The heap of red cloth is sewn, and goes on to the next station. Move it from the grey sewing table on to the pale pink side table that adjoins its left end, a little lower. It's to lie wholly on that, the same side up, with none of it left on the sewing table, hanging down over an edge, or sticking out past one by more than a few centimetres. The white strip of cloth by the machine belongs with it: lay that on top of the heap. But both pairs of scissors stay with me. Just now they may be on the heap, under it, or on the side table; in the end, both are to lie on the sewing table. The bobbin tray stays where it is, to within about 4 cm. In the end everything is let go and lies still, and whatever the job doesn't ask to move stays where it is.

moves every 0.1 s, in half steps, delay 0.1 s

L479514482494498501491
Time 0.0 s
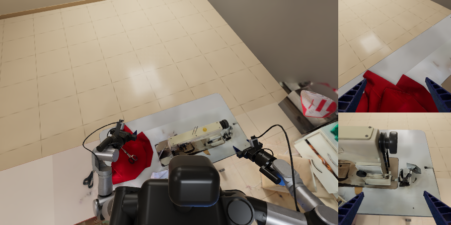C561 R620762335466559573591500542104e641676231 L442760359522557580596500474104e429749247

L459528464486496503491
L447536457484494505495
L464524473490496503500
L464524473488496503491
L455530464486496505491
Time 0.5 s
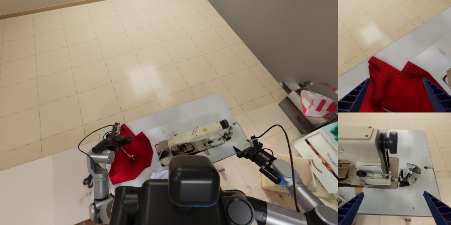C561 R620762335466559573591500542104e641676231 L433766351518565574597499476093e426747243

L447536457483494507495
L466524471488496503500
L466522471490496503491
L455530462486496505491
L450536456482494504495
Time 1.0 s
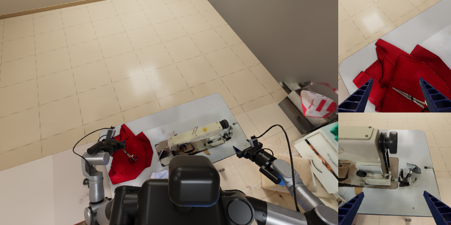C561 R620762335466559573591500542104e641676231 L423773343513574566598501480080e422744239

L466522473490496503500
L466524473490498503491
L455530462486496503491
L448534455484494505495
L466522471490496503500
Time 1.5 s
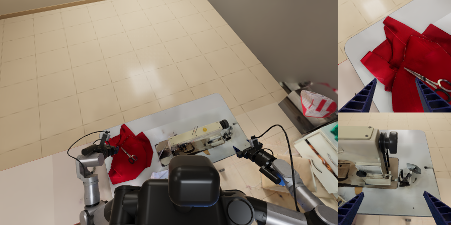C561 R620762335466559573591500542104e641676231 L412781334508582557599502483069e419741236

L466524471488496503490
L455530462484496505490
L448534455484494505495
L466522471490496503500
L466524471488496503491
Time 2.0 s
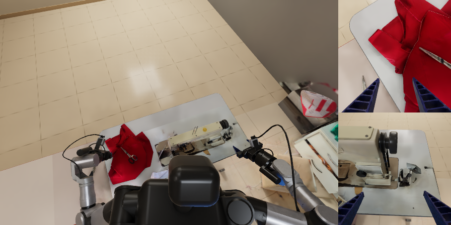C561 R620762335466559573591500542104e641676231 L402788325504588547599503486059e417739234

L455530462486496505491
L450536456484494505495
L468524469488496503500
L468524471488496503492
L457532462486496503492
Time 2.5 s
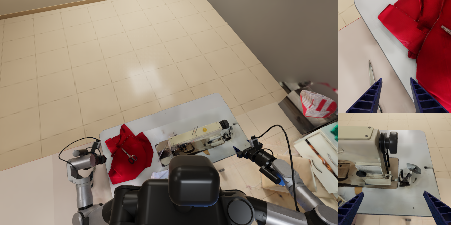C561 R620762335466559573591500542104e641676231 L392794317499593537599505489049e415736234

L452536456484494505500
L470522471490496503500
L470522473490498503500
L457532464486496503500
L455536460486494503500
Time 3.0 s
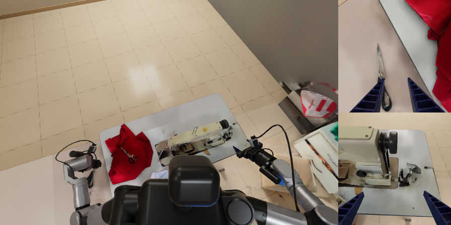C561 R620762335466559573591500542104e641676231 L382802308495597525599507492043e413734234

L468524473490496503500
L474520478490498503500
L473518482492498503500
L477518482494498501500
L481514486494498501500
